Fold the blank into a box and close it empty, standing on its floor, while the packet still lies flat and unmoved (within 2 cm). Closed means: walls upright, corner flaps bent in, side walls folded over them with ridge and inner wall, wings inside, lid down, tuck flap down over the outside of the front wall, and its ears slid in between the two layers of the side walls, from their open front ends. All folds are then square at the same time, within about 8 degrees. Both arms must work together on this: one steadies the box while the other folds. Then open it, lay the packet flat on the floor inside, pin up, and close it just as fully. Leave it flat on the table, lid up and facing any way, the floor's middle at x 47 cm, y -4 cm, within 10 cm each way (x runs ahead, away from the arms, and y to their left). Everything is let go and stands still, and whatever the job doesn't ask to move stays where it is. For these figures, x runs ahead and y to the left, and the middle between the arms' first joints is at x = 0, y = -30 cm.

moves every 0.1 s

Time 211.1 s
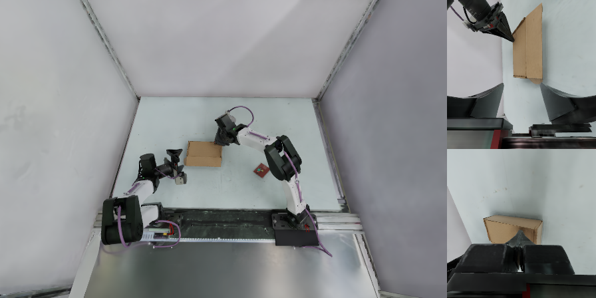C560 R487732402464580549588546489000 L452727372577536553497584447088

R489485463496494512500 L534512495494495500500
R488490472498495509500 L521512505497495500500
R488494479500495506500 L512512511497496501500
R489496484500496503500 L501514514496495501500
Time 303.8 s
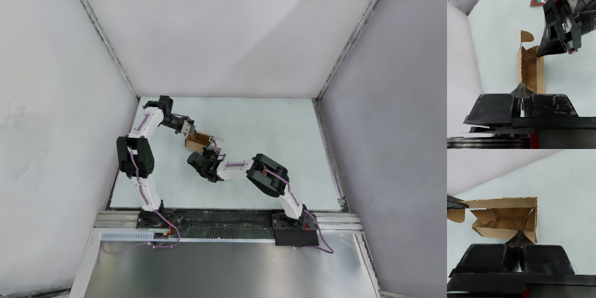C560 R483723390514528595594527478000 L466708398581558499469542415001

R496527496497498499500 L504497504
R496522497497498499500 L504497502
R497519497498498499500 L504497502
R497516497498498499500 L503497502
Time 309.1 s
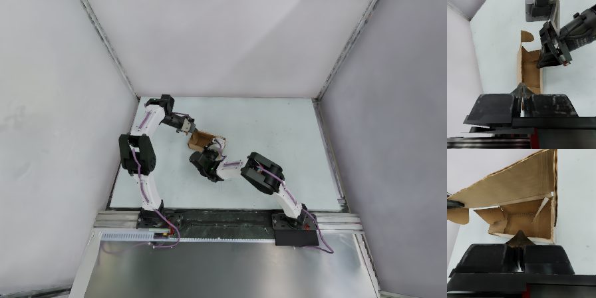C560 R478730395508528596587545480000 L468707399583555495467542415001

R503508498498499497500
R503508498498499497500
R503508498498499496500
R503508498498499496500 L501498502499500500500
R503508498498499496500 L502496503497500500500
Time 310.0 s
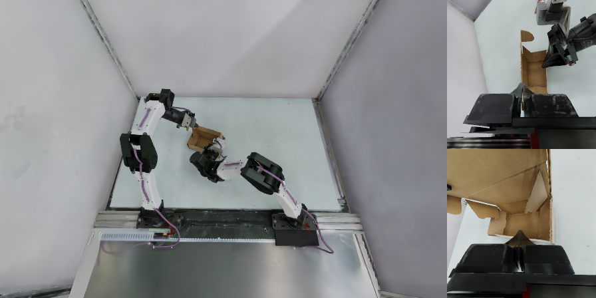C560 R479730395508528596587545480000 L469702404583555496468542415001

R502505499498499497500 L509500524496500501500
R502505499498499497500 L509503524496500501500
R502505499498499497500 L509506522496500501500
R502505499498499497500 L508507520496500501500
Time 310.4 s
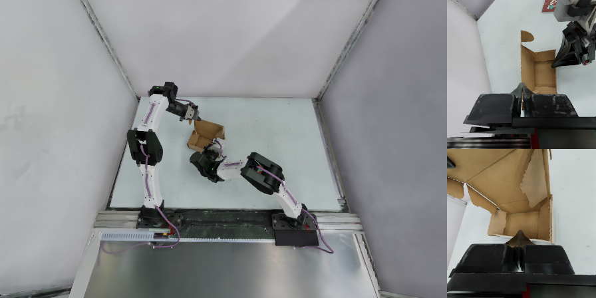C560 R479730395508528596587545480000 L472700412583555496468542415001

R502505499498499497500 L507508517496500501500
R502505499498499497500 L505509513497500501500
R502505499498499497500 L504509511
R502505499498499497500 L504509509
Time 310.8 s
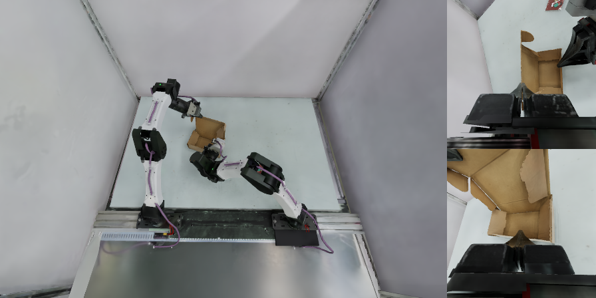C560 R479730395508528596587545480000 L473701416583555496468541415001

R502505499498499497500 L504509510499500501500
R502505499498499497500 L504509509
R502505499498499497500 L503509509500500501500
R502505499498499497500 L503508510501500501500
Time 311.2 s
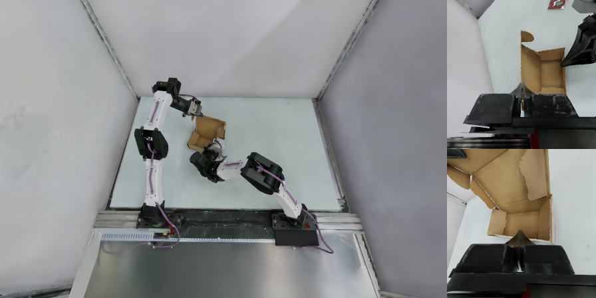C560 R479730395508528596587545480000 L474701418583555496469541414001

R502505499498499497500 L503508509
R502505499498499497500 L503508507
R502505499498499497500 L502507506
R502505499498499497500 L502507505
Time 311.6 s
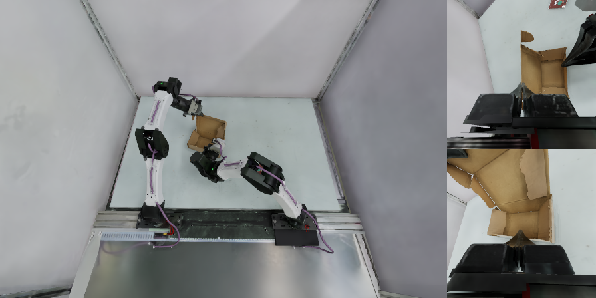C560 R479730395508528596587545480000 L474701419584555496469541414001

R502505499498499497500 L502507505
R502505499498499497500 L502507505
R502505499498499497500 L501507505
R502505499498499497500 L501506504
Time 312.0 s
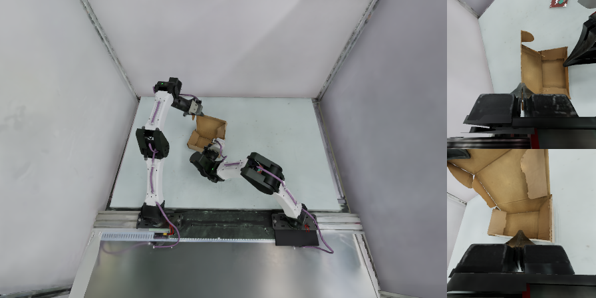C560 R479730395508528596587545480000 L475702420584555496469541415001

R502505499498499497500 L501504502
R502505499498499497500 L500503500
R502505499498499497500
R502505499498499497500
R502505499498499497500
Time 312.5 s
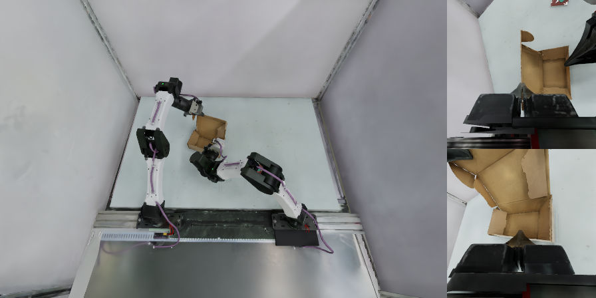C560 R479730395508528596587545480000 L475703421583555496469542415001

R502505499498499497500
R502505499498499497500
R501505499498499497500
R502505499498499497500 L499500498
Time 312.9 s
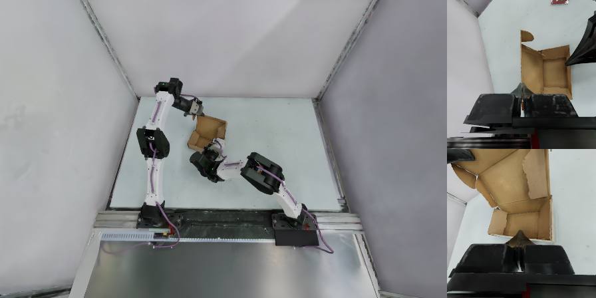C560 R479730395508528596587545480000 L475704421583555496468542415001

R502505499498499497500 L499499498
R502505499498499497500 L499498498
R502505499498499497500 L499498498
R502505499498499497500 L499498498
R502505499498499497500 L499498499
R502505499498499497500 L499498499
R502505499498499497500 L499498499
R502505499498499497500 L500498499
R502505499498499497500 L500498500
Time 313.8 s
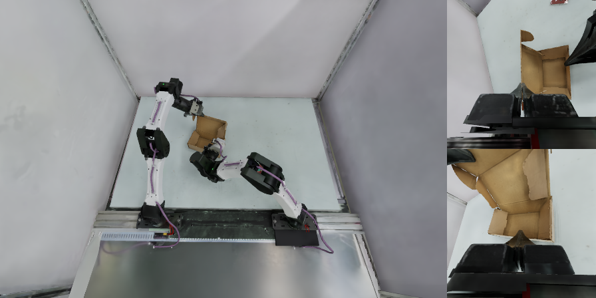C560 R479730395508528596587545480000 L475704421583556496468541415001

R502505499498499497500 L500497500
R502505499498499497500 L500497500
R502505499498499497500 L500497500
R502505499498499497500 L500497500
R502505499498499497500 L500497501
R502505499498499497500 L503500509505500498500
R502505499498499497500 L505503518510500497500
R502505499498499497500 L506508521510500496500
R502505499498499497500 L507511521511501496500
